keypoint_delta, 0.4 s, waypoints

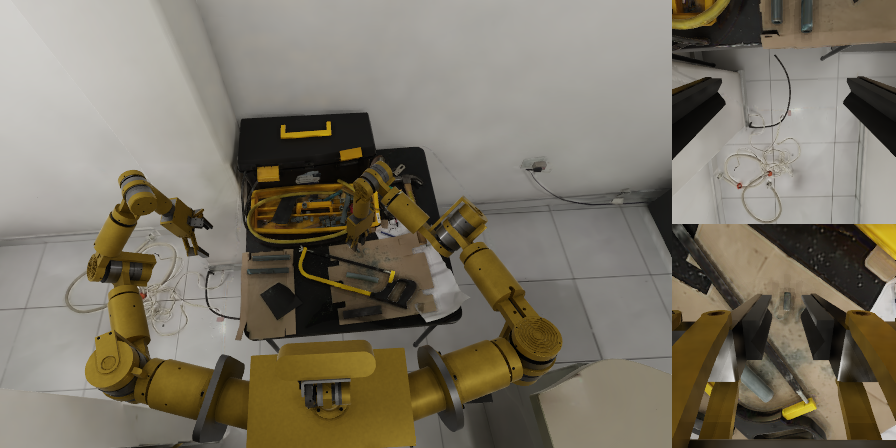R 62 1296 586, 0 100 -1, 76 1 66, 24. L -439 1164 538, 21 98 1, 3 0 -100, 90. Camera 1358, -1 89 46, 100 1 0

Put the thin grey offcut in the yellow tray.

R501537499504501502497501496 L502502500500499495501500504
